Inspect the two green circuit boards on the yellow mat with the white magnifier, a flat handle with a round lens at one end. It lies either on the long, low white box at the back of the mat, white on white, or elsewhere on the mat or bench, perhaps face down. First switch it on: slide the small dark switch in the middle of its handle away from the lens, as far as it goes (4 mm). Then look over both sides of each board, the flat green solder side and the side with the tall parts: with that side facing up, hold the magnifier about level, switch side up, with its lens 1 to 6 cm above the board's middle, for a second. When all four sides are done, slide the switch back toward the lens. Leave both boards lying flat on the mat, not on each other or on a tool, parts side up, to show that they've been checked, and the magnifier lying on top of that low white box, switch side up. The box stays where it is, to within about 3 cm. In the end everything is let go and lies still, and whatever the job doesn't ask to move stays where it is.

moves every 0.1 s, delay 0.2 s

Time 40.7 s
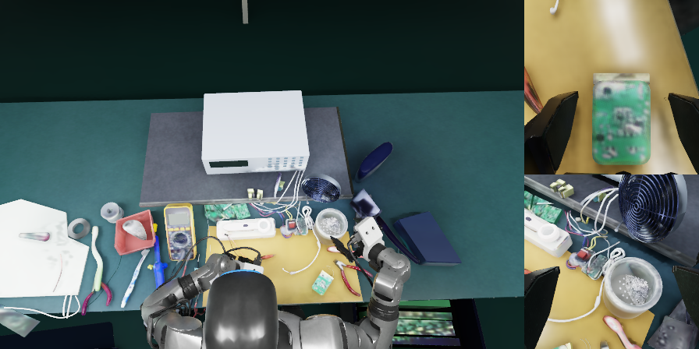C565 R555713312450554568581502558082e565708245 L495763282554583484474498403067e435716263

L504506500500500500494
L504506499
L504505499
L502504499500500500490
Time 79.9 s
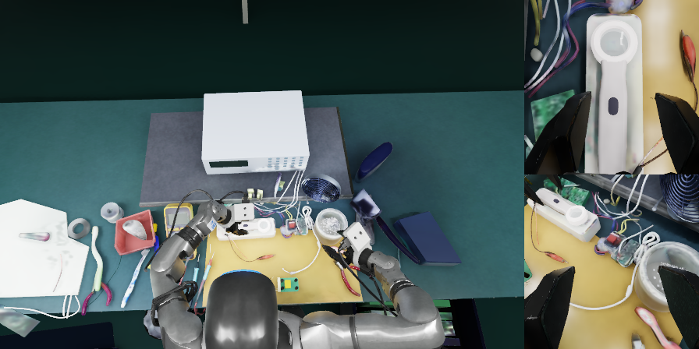C565 R548721307441559555575515564060e572660252 L489748323555583500504498400048e443699284

L499497502
L500498502
L500499501
hold
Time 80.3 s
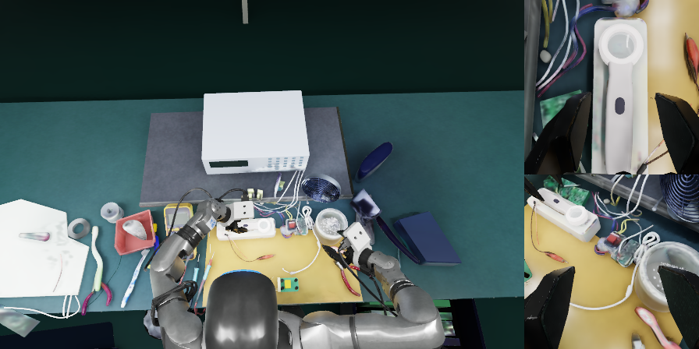C565 R548721307441559555575515564060e572660252 L489747324556583502505499400048e443698285

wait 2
L500507500
L500513500
L499519500500501500500
L498520499
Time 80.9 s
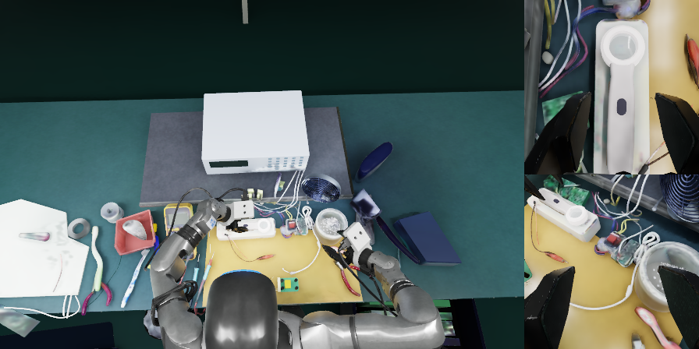C565 R548721307441559555575515564060e572660252 L489748324557582502505499400048e443699285

L498518499
L498515499
L498513499
L498510499
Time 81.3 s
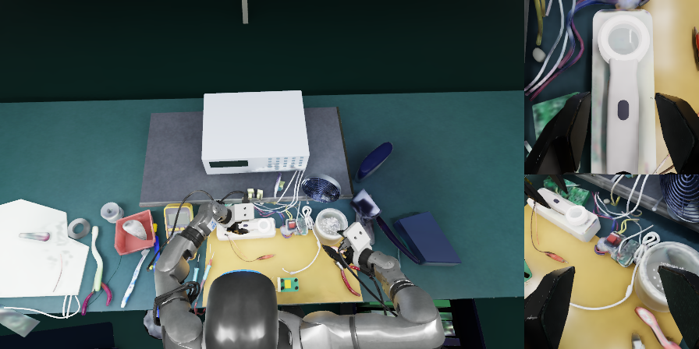C565 R548721307441559555575515564060e572660252 L489753325557582502504499400048e445701284

L499509498499500501493
L499509498499501501493
L499511497499501501495
L498511497
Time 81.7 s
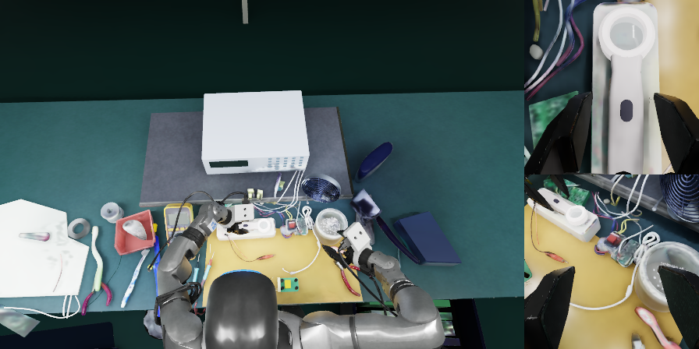C565 R548721307441559555575515564060e572660252 L489755325557582502504499400042e447702284

L498509497
L499507497499500501490
L499505497499500501490
L499504497499500501494
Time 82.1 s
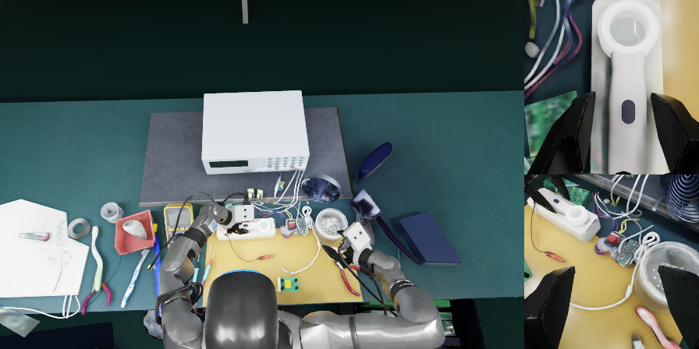C565 R548721307441559555575515564060e572660252 L489757325557582502504499400037e448703284

L499504497
L499504497
L499503498
L500502499500500501469
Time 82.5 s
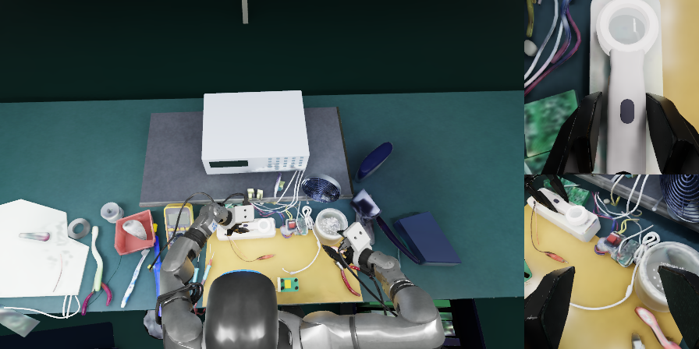C565 R548721307441559555575515564060e572660252 L489757324556583501504498400031e448703284

L500501499500500500469
L500501500500500500475
L500501499500500500475
L499501500500500500475
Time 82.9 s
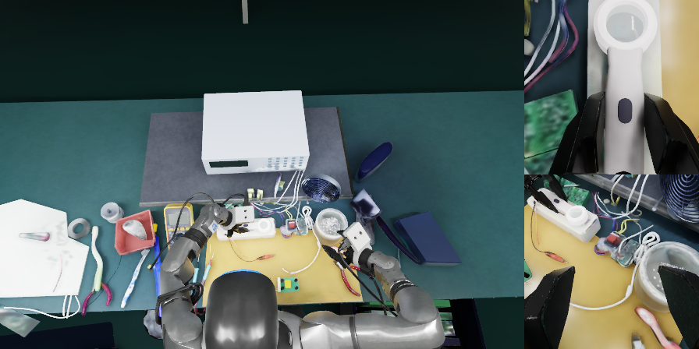C565 R548721307441559555575515564060e572660252 L489758324556583501504499400026e448703284

hold
hold
hold
hold
